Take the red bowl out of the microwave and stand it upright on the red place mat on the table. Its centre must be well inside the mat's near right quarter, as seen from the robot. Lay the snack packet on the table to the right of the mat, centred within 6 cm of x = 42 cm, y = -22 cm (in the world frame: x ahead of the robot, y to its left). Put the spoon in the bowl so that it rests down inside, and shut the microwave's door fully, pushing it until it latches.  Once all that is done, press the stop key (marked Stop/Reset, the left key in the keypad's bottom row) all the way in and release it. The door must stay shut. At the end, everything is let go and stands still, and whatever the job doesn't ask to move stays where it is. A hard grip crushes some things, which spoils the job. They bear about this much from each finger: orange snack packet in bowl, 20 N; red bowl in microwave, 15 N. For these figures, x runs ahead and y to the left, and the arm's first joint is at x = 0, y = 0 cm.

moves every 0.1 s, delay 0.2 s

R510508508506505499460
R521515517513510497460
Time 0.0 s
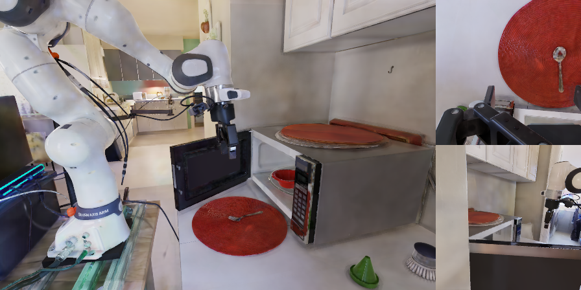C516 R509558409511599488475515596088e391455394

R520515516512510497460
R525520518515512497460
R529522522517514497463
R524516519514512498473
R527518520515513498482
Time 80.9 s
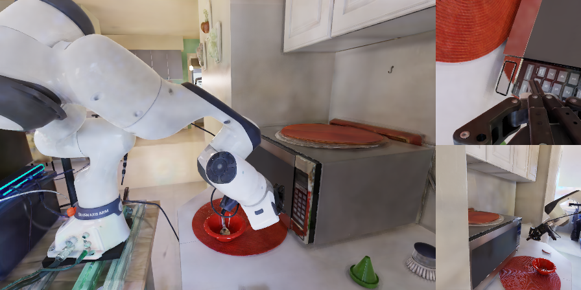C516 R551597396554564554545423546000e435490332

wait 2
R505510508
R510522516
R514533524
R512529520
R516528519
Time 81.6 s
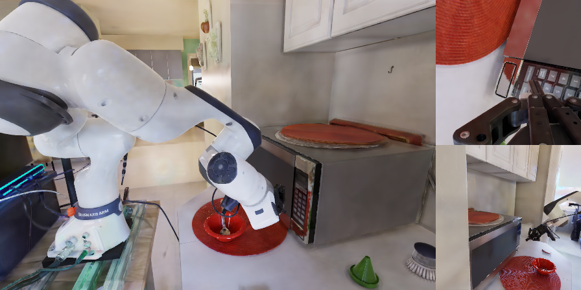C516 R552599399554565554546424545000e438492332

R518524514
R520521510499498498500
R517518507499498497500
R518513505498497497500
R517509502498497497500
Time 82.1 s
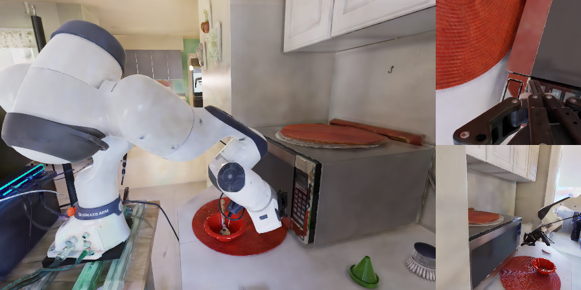C516 R556608406554565554549424543000e448502332

R517506500498497497500
R513504499497497497500
R511503499498497497500
R510503499498497498500
R511504499498497498500
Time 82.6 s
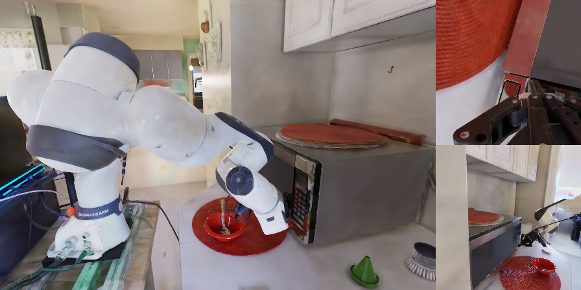C516 R562611408554564554548424543000e453505333

R511504500498497498500
R511503500498497498500
R511501500499497498500
R511500499499497497500
R511500499499497497500
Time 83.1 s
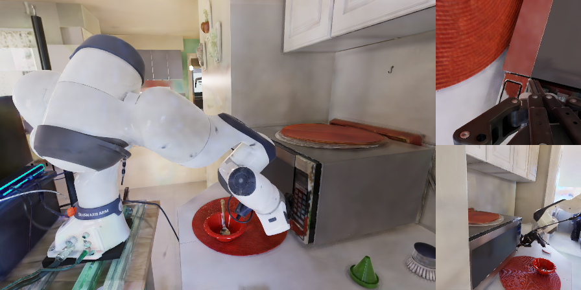C516 R563612409554565554548424544000e454506334

R511500499499497497500
R511500499499497497500
R511500499499497497500
R511500499499497497500
R511500499499497497500
R497499497499497497500
R482498494499497497500
R479498493499497497500
R473485488499497497540
R470472484499497497540
R470459479498497497537
R467453476497496498528
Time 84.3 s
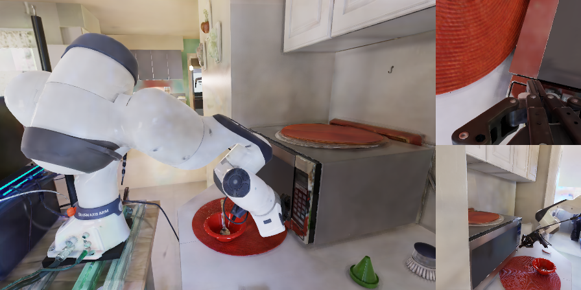C516 R559611407554565554549424543007e450505332

R471465483497496499519
R475481490497496501510
R479494497497496502500
R484500502498496503500
R487500502499496502500
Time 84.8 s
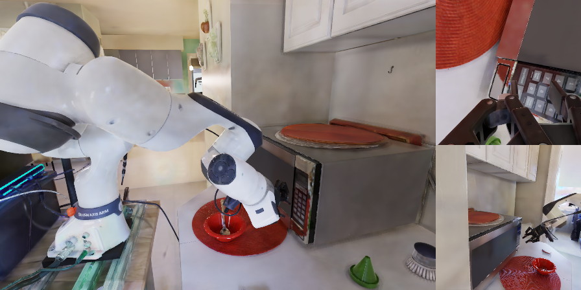C516 R554598400557562553545422543040e438496330

R489500501499497502500
R491500499
R493500498
R496499498
R498499499
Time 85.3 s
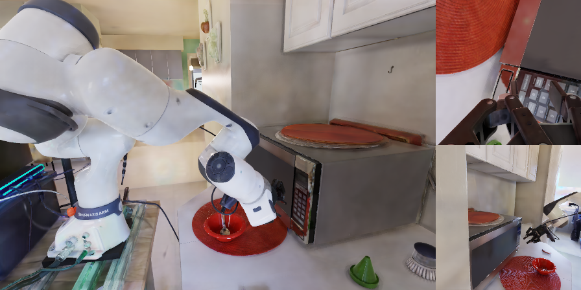C516 R551599401555564554545423545040e438493331

hold
hold
R502499501
R502499501
R502499501
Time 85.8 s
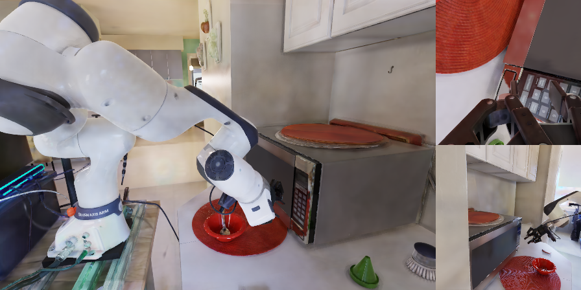C516 R550599401554565554546424546040e437491332

R502500501
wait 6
R502500499
R502500498
R502500498
R501500498
hold
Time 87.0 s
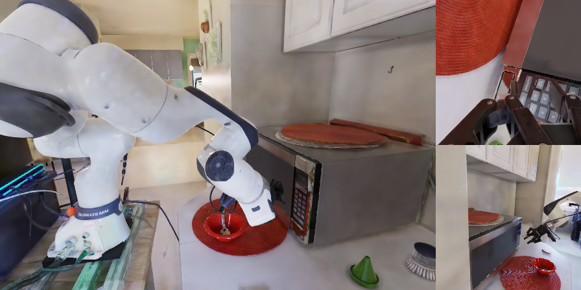C516 R550598401554564554546423545040e437492332

hold
hold
hold
hold
hold
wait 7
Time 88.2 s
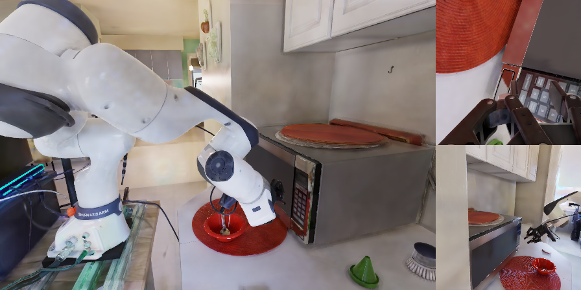C516 R550598401554564554545423546040e437492332

done
